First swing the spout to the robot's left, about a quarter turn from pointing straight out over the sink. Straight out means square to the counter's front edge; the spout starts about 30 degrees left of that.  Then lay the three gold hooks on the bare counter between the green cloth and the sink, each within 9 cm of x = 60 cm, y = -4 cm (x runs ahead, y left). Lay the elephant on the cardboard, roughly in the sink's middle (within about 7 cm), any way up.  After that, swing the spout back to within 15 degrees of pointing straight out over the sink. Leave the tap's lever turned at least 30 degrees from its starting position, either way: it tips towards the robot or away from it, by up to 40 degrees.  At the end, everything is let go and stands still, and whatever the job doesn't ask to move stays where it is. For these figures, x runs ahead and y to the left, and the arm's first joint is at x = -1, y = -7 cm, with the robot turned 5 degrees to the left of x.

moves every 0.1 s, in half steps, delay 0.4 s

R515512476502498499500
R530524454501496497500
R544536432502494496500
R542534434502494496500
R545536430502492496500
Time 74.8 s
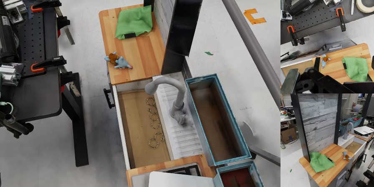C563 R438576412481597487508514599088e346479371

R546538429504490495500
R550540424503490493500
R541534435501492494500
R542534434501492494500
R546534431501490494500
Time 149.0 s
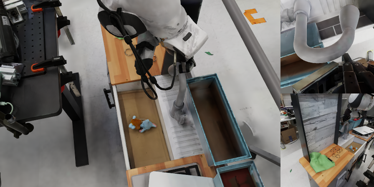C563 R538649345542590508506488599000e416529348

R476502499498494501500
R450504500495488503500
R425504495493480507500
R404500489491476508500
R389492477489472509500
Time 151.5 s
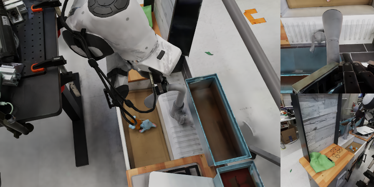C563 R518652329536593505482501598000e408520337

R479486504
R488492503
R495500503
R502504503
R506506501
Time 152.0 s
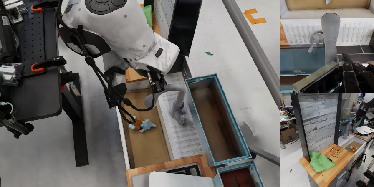C563 R514650330534594507479501598000e407518337

R507504500
R507504500
R507504500
R507504500
R509504499
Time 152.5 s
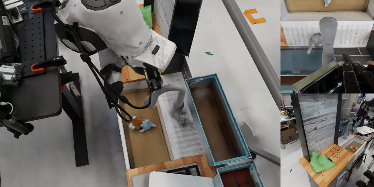C563 R513649331533594507478501598000e405515337

R509504499
R509504499
R493466504
R481430510
R488422482
R491422453496502498500
R492438433
R501466422493502500500
R517490421494502502500
R532504419493502500500
R534510435
R545530441496498501540
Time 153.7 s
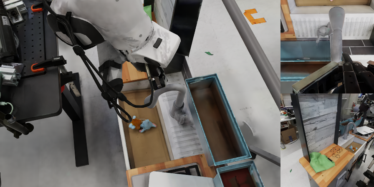C563 R515638323536593504480503598000e402512336

R556546446498498501540
R568556443498498501540
R559550451498498501540
R562558452496498501540
R566562454496498501540
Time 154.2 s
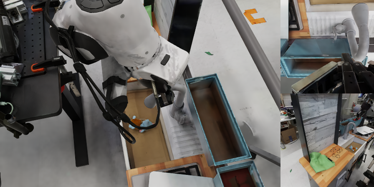C563 R520639312537593502482505598011e404516333

R572568453497498502540
R559554463497496502540
R553562472494496502532
R544564480494498502523
R539566486494498502514
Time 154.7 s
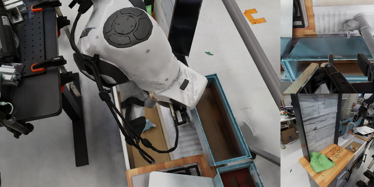C563 R530648305537593502482504598056e410529330

R533554488494498502505
R527548490494498502500
R521540491494498502500
R516534492494498502500
R513530491495498503500
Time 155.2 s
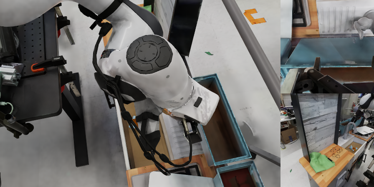C563 R536657303537593503482504598089e414541329

R512528492495498503500
R509526492495498503500
R509524492494498502500
R507526493494496502500
R507520493494496502500
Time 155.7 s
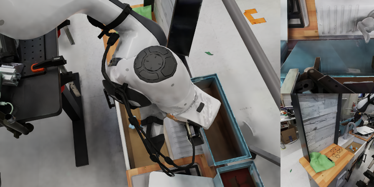C563 R539664303537593503482504598089e416550330

R504514492494498502500
R504510492494498502500
R504506492495498503500
R503504491495498503500
R502504492495498503500
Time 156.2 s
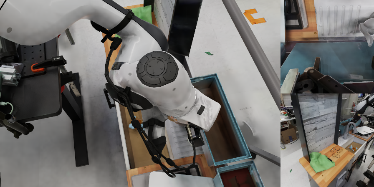C563 R539667304537593503482504598089e417553331

R501506494495498503500
R501506497
R499504498
hold
hold
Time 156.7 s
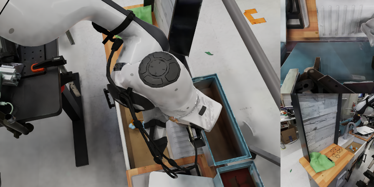C563 R540667303537593502481506598089e417554331

R502512499
R504524502
R507538503
R509546503
R502538499
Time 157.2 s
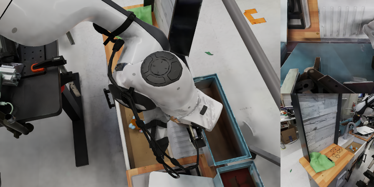C563 R540668303536593501480507598089e417556332

R495528496
R486514493
R479502490
R475498490
R468498492
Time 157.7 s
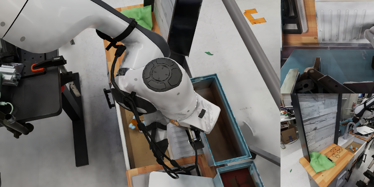C563 R540675303535594501480506598089e418561332

R467498493
R465494497
R466490499
R465486502
R465486502
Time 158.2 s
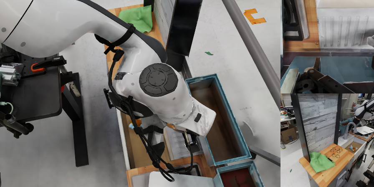C563 R538677301535594501481506598089e417562332

R468484502
R473484503
R479482504
R483482507
R484482508
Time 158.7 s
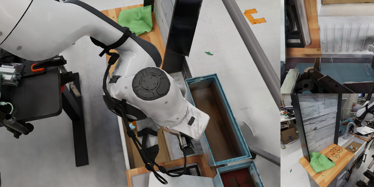C563 R535679300535594500482506598089e417560330

R484482505
R481490510
R475504517
R472518523505498504500
R473528525505498504500
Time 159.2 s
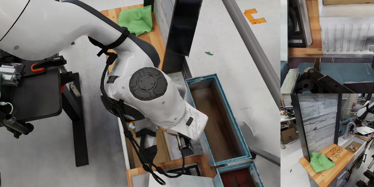C563 R535676299537593499482508598089e416558329

R482528519
R492518510
R501508502
R501506497
R501506497
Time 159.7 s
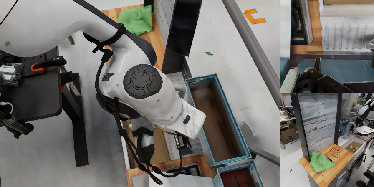C563 R532675300537593501481507598089e415554328

R501506497
R501506497
R501506497
R501506497
R501506497
R501506497
R501506497
R505476497
R509448496
R500410493
R493372493
R476342497
R456328503
R453368512
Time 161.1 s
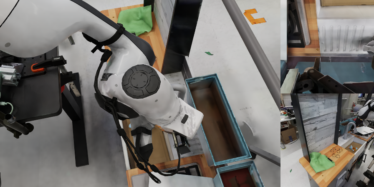C563 R532674300537593501481507598089e415551328

R442370514
R438368515
R447398518
R457424519
R467454522
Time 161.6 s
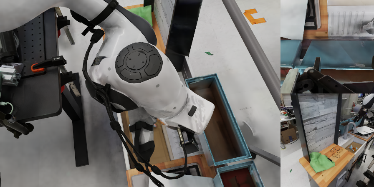C563 R531651296538593500481507598089e410536326

R477476523
R483482521
R489482517
R493478512
R494478506
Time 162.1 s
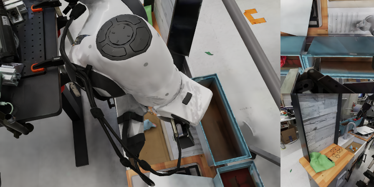C563 R526640296536593501481507598089e405525327

R497486502
R497494499
hold
R503506498
R505506497
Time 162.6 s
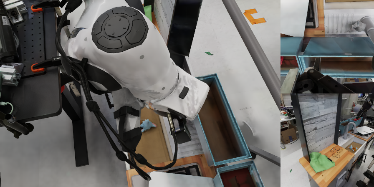C563 R525638298536593501481506598089e404522327

R508504497
R508504497
R508504497
R508504497
R508504497
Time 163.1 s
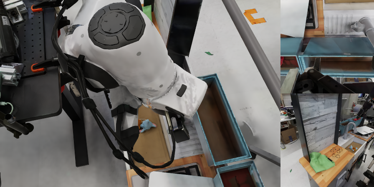C563 R524637298536593501481506598089e404521328

R508504497
R508504497
R508504497
R508502497
R506500498
R504500499
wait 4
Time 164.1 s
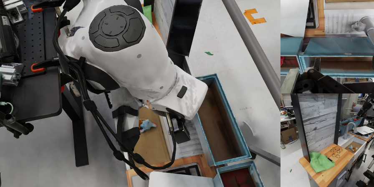C563 R524638298536593501481506598089e404522328

hold
